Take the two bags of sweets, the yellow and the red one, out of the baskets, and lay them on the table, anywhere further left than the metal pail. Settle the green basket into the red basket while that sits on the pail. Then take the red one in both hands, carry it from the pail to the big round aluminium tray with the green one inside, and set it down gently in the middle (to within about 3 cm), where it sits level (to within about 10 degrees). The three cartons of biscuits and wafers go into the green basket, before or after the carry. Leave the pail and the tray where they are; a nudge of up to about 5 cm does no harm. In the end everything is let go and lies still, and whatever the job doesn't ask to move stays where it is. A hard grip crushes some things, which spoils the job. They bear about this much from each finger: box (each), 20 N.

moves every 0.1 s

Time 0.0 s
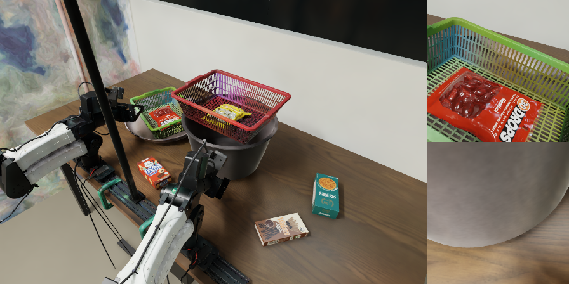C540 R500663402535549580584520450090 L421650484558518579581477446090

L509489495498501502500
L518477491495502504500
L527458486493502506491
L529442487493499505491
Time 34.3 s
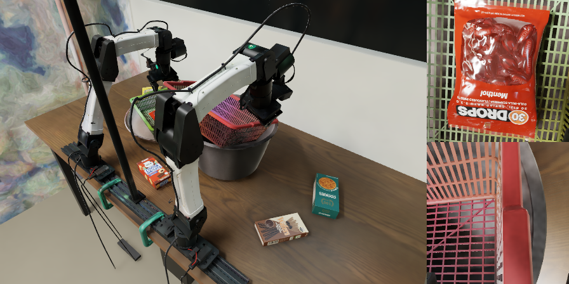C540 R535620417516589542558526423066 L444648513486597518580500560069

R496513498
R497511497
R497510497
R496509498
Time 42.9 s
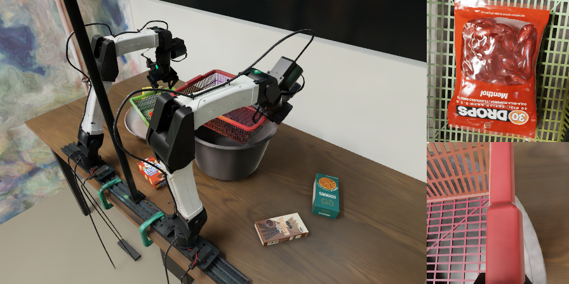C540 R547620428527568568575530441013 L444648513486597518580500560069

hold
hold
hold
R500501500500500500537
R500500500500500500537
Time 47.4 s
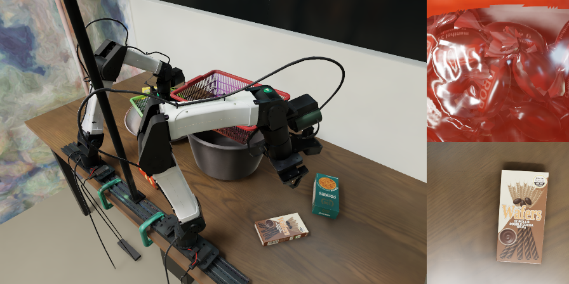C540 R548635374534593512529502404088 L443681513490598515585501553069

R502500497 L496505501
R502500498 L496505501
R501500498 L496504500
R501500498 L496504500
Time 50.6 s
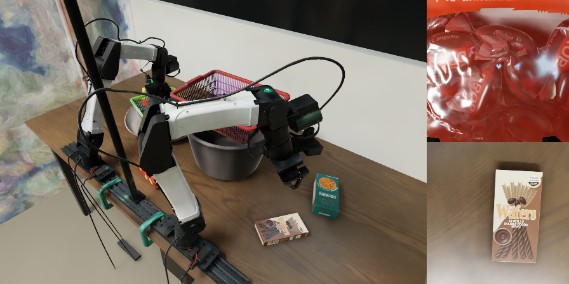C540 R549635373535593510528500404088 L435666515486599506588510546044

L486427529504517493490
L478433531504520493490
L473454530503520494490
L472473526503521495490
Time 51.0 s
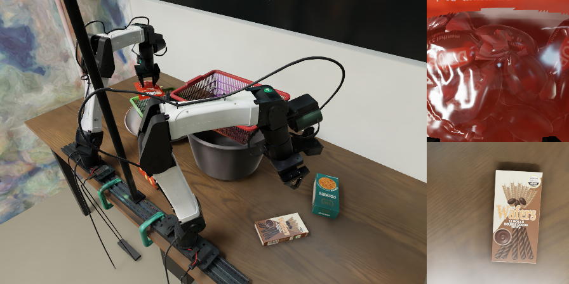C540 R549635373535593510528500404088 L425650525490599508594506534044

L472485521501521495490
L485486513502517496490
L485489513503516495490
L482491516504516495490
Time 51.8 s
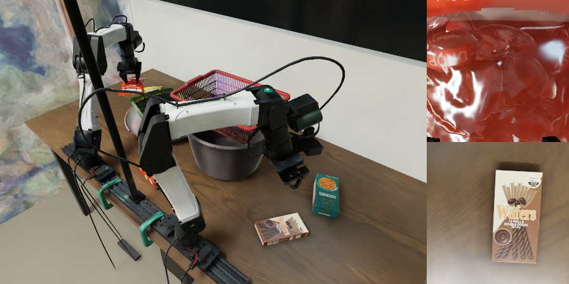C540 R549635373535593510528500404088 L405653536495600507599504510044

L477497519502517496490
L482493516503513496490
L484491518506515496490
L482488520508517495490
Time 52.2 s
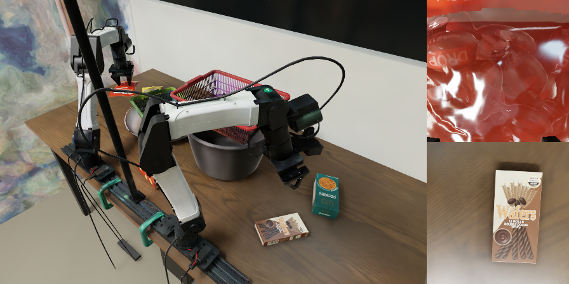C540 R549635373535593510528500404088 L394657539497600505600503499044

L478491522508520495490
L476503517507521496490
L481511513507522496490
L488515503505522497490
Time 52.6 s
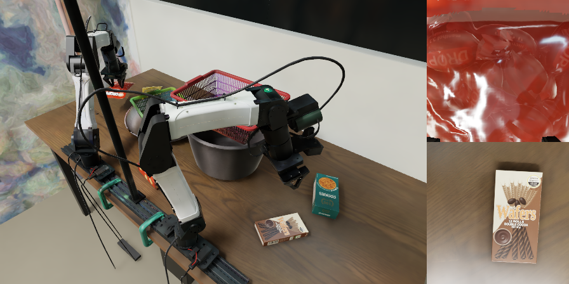C540 R549635373535593510528500404088 L383664544501600509599501483044

L495520496504522497490
L498521496506521497490
L501518494506520497490
L504502497507515497490
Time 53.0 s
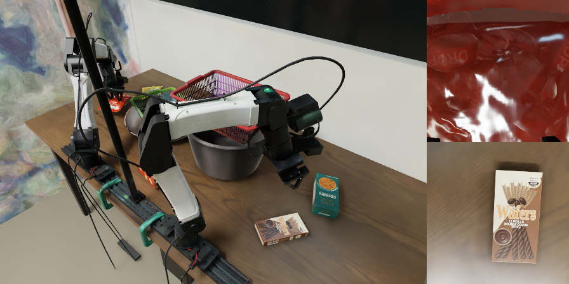C540 R549635373535593510528500404088 L379680541503600506594499466043

L507494502508513497490
L508491507509511497490
L508490507509509496490
L508489506508508496490
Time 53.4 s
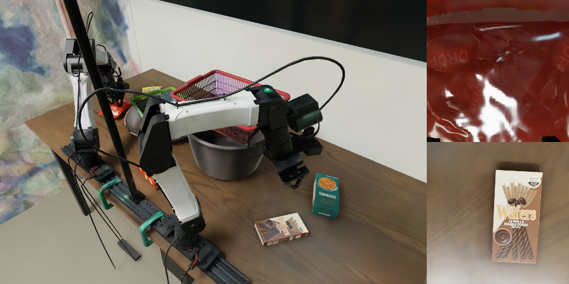C540 R549635373535593510528500404088 L379686539505600507590499457043

L508484507508506497490
L508483509507504497490
L508483510507503497490
L508486509507502497490
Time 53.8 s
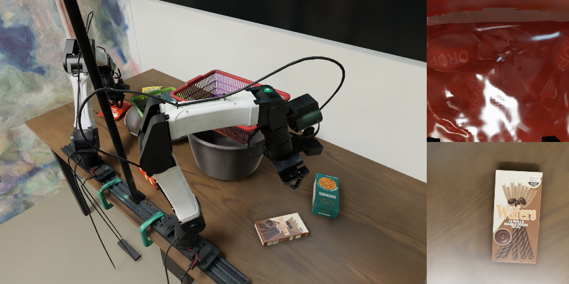C540 R549635373535593510528500404088 L379687539505600508589499455043

L508489508507501497490
L508492507506501498490
L508494507505501498490
L508494506504501498490
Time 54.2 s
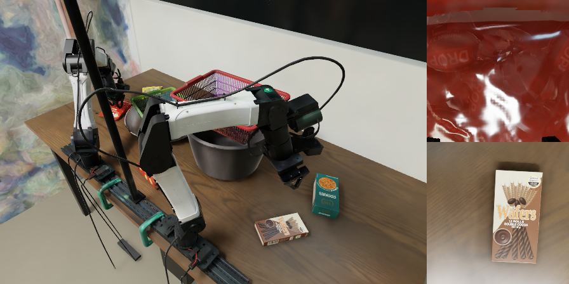C540 R549635373535593510528500404088 L379687540506599511589500454043

L508493505503501498490
L507493505503501498490
L507493505503501498490
L507493505503501498490
L507493505503501498490
L507493504503501498490
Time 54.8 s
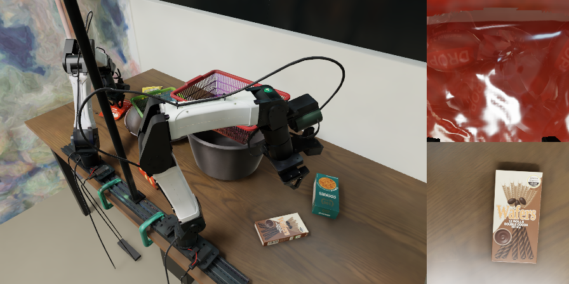C540 R549635373535593510528500404088 L379688541506599512589500454043

L507493504503501498490
L505493503
L505493502
L505493502
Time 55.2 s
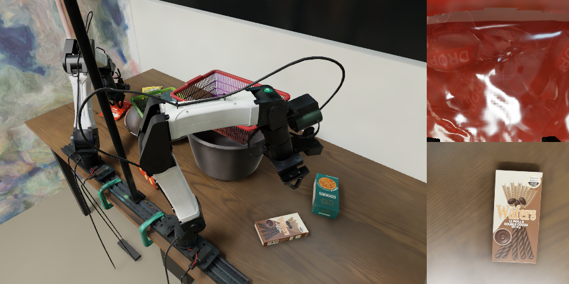C540 R549635373535593510528500404088 L379688541507599512589500454043

L505493502502501499527
L505493502502501499527
L504494502501500499517
L505495500
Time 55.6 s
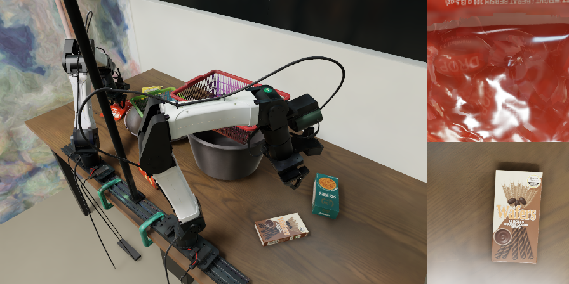C540 R549635373535593510528500404088 L379687541507599513589500454068

L504495501
L504495501
L504481502
L504467502
L507451508504504495500
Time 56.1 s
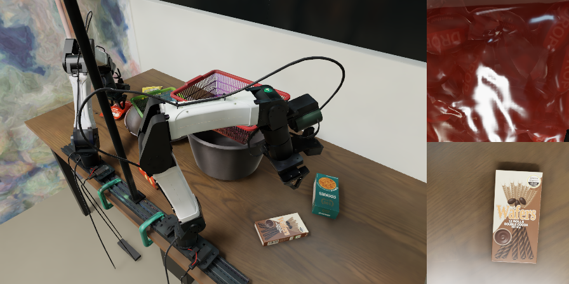C540 R549635373535593510528500404088 L380685538508599507589496454068

L509438517509507491500
L521434521513510486500
L531438520514513483500
L542445514514515481505
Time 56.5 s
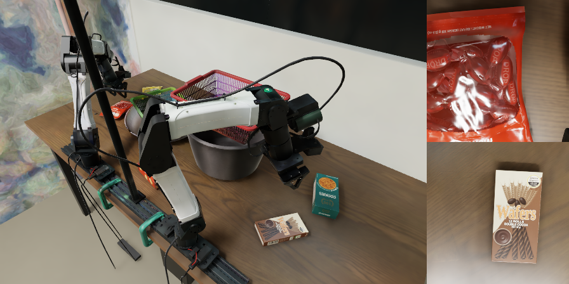C540 R549635373535593510528500404088 L387670541522597511584487447070

L548450509514516480505
L551453505513516480509
L550454504514515481507
L542458504513512484500
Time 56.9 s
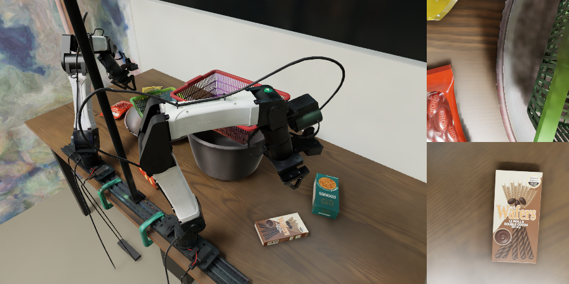C540 R549635373535593510528500404088 L402661541542590514572476434079

L540460502513511485500
L539462501513511485500
L537465500512510486500
L527473498508507490500
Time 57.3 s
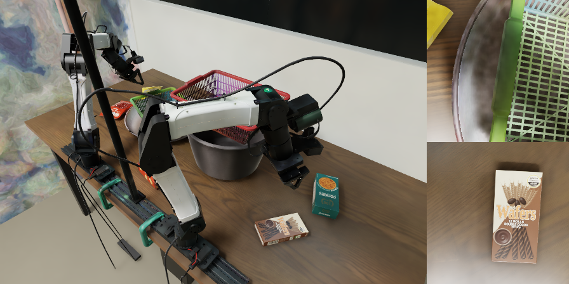C540 R549635373535593510528500404088 L413653541555582517562474426079

L522478497507506491500
L519480498507505492500
L518479497507505492500
L517479497507504493500
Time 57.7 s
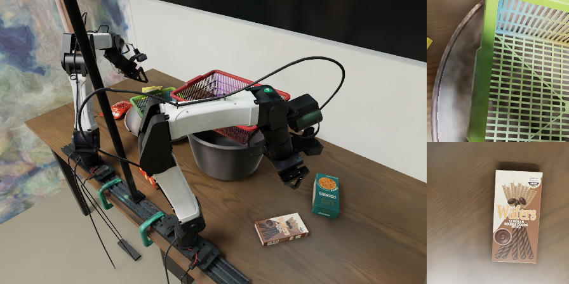C540 R549635373535593510528500404088 L419650541562577518556473422079

L514481498506504494500
L512483498505503495500
L511484499505503495500
L511483499506502496500
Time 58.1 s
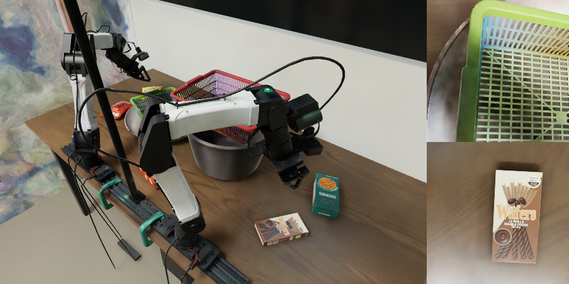C540 R549635373535593510528500404088 L422649541565574518553473420079

L511483498505502496500
L509484498505502496500
L506486499504501497500
L503488499503500497500
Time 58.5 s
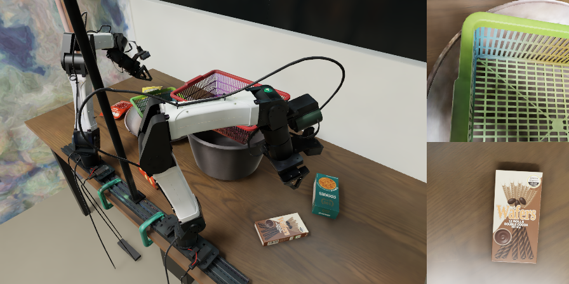C540 R549635373535593510528500404088 L424647540567572518551474418079

L502488499503500498500
L502488499503500498500
L502488499503500498500
L501489499
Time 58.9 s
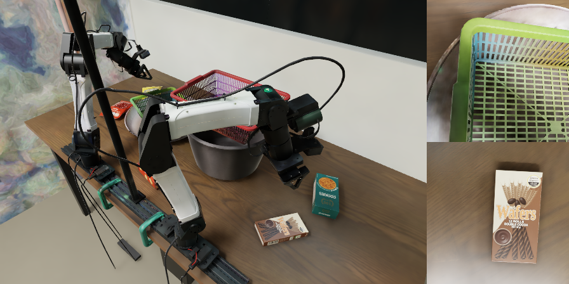C540 R549635373535593510528500404088 L425645540568571520550475417079

L501494500
hold
hold
hold
L500515501
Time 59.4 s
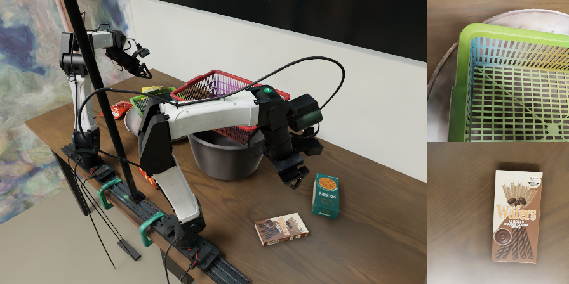C540 R549635373535593510528500404088 L425644541569570521550475417079

L500529502
L500542500
L500545500498500500500
L500544500
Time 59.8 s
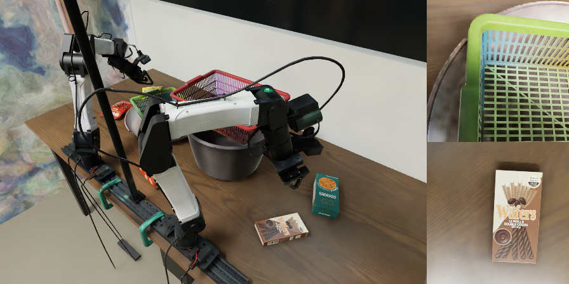C540 R549635373535593510528500404088 L425653542569568524550479416079

L500537498496500501500
L501535499495500501500
L502532501495500501500
L502533501495500501500
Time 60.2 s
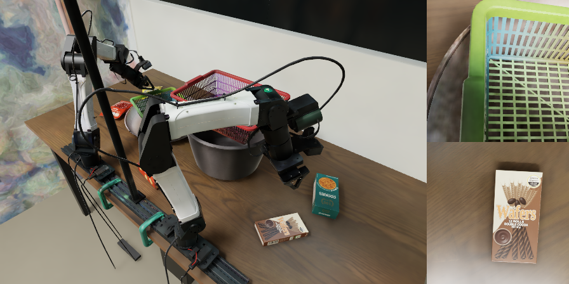C540 R549635373535593510528500404088 L425660542569568524550479416079

L502531500495500501500
L501528500495500501500
L501525500495500501500
L501525500495500501500
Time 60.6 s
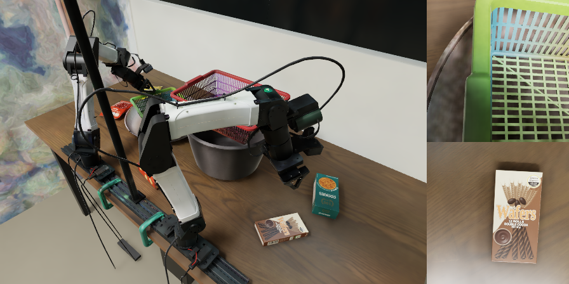C540 R549635373535593510528500404088 L426664543569568523550479416079

L502526500496500501500
L502526499496500501500
L501526498495500501500
L500522498495500501500
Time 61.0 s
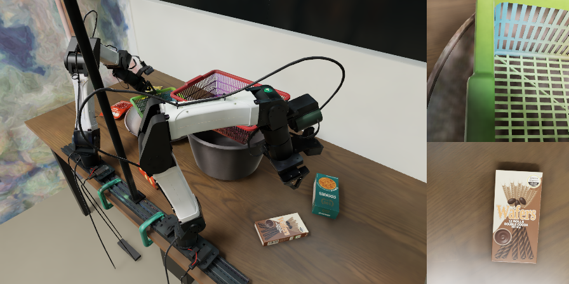C540 R549635373535593510528500404088 L427666544570568524549479416079

L500519498495500501500
L500517498495500501500
L500517498496500501500
L500517498496500501500
L499516498496500501500
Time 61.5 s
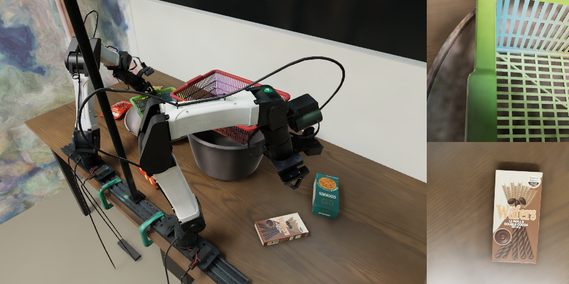C540 R549635373535593510528500404088 L427668544569568522549477416079

L499514498496500501500
L499508499
L499503499
L500501500
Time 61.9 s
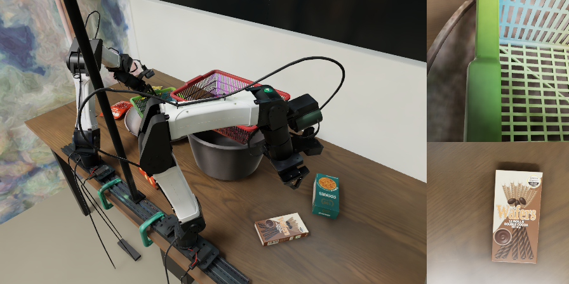C540 R549635373535593510528500404088 L427671543569569521549476417079

hold
hold
L500500500500500501460
L499500501500500501460
L499500501501500501460
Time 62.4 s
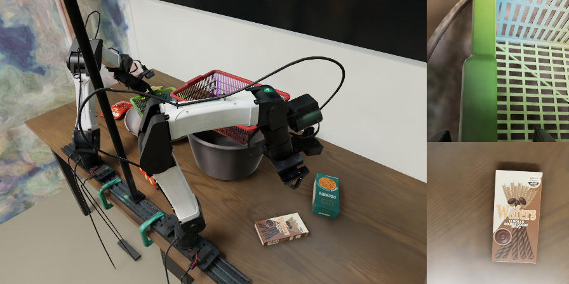C540 R549635373535593510528500404088 L427671543569569520549475417035

L499499502501500501460
L499499502501500500471
L500499502501500500490
L500499502501500500490
L500499501501500500490
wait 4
L499485503500499501490
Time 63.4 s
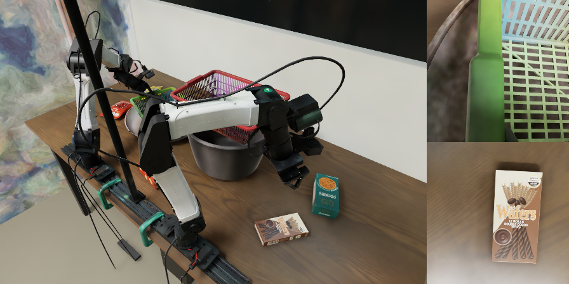C540 R549635373535593510528500404088 L427671543569570520550475417010

L499471504499498502490
L498450511500496504490
L498432519503494503490
L497421521505493503490
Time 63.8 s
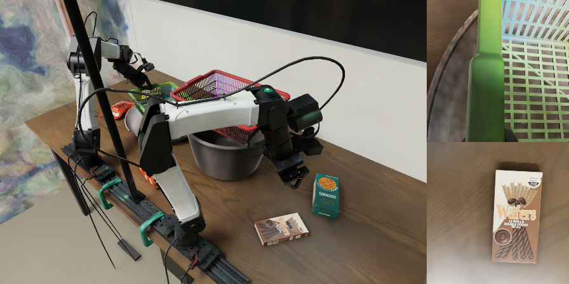C540 R549635373535593510528500404088 L425661545564575519554474420010

L496418519505491502490
L494418509505491502490
L493420500504490501490
L495422488504490500490
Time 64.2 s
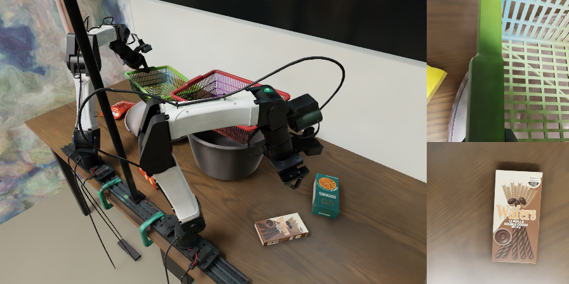C540 R549635373535593510528500404088 L423640548558578523561477424010

L497419480506489499490
L503416475507488498490
L509416473508487496490
L515420477508486495490
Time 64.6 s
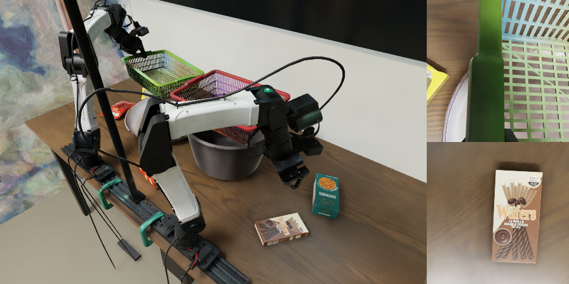C540 R549635373535593510528500404088 L425619542555577533568481429010

L517424479508485494490
L521428481507484492490
L523431481507483491490
L527434477507483490490
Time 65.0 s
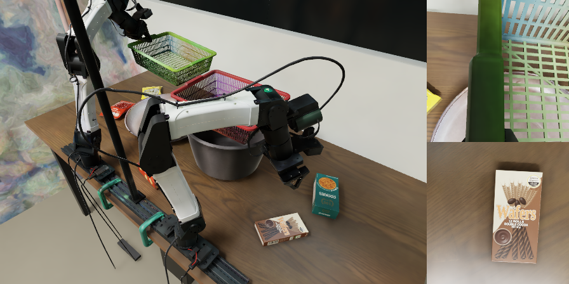C540 R549635373535593510528500404088 L434600538554571545575483436010

L529437474506483489490
L527449471504484490490
L524458471503486490490
L520468473501487491490
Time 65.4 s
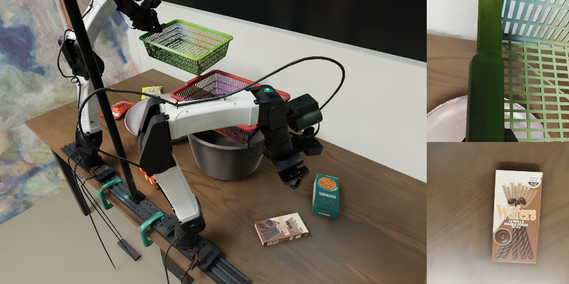C540 R549635373535593510528500404088 L448590530554566552579480442010

L518471471501489491490
L518471467502490491490
L518473464502491491490
L516481462500493492490
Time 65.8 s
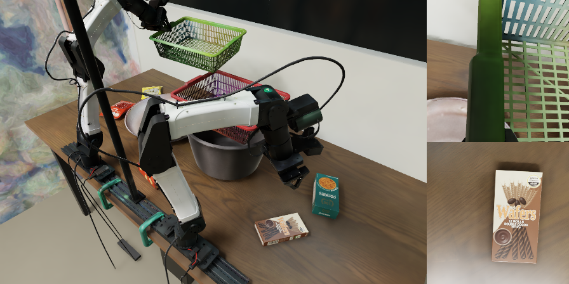C540 R549635373535593510528500404088 L458585520556563554580476445010

L515488464498493493490
L513493467497494494490
L514495468497494495490
L513495467498495495490
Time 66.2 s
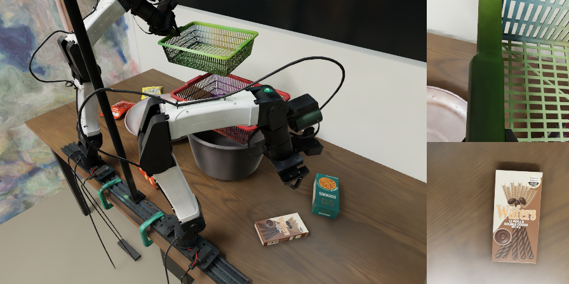C540 R549635373535593510528500404088 L468587509557564551579472446010

L506492474499495495490
L505492474499495495490
L506493472499495495490
L505493475499496495490
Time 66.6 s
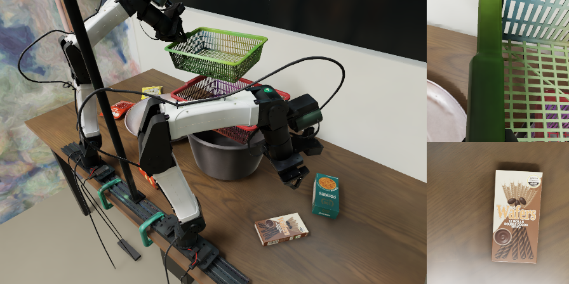C540 R549635373535593510528500404088 L475589499558565549579470446010

L506495474499496496490
L507496473499496496490
L504494477500497496490
L504496476499497496490
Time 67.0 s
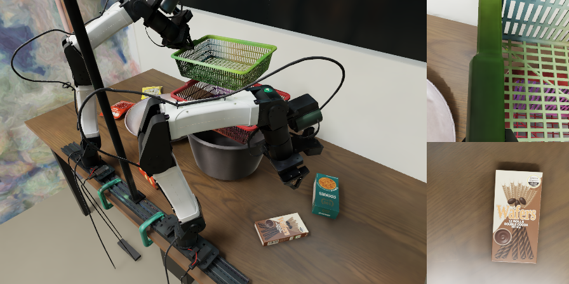C540 R549635373535593510528500404088 L481593490559566546578469445010

L505497474500497497490
L503495478500497497490
L504497477501498498490
L504499480501498500490
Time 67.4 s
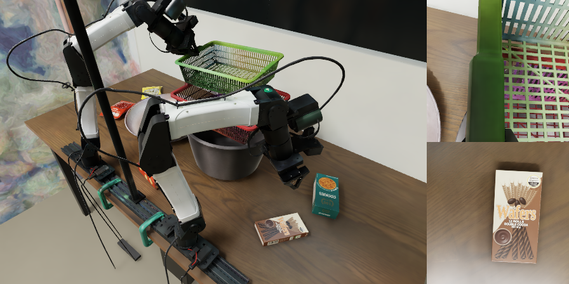C540 R549635373535593510528500404088 L485595481559567544577470443010

L504501482
L503503486502499503490
L503506491504499506490
L503508492505500508490
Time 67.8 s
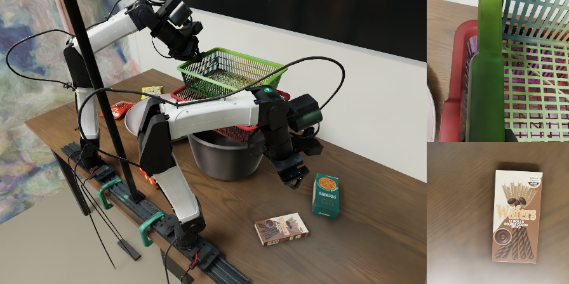C540 R549635373535593510528500404088 L488599475557570543576475441010

L503502495505500505490
L499497500505499502490
L497494503504498499490
L496497504504498499490
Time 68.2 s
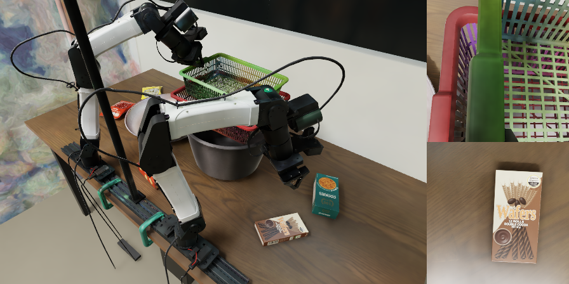C540 R549635373535593510528500404088 L490601473554572544577479439010

L496500502503499500490
L494503501503499501490
L493499501503499500490
L492495501503499499490
